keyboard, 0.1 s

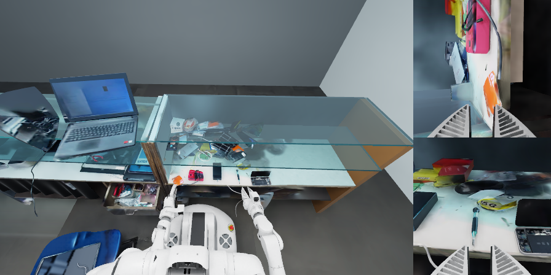R 269 1093 523, -7 48 88, 100 -1 9, 26. L -217 1123 547, 5 30 95, -1 95 -30, 29. Camera 1569, 0 74 68, 100 0 0

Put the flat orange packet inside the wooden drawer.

R> z2 L> d1 f11 s3 i2
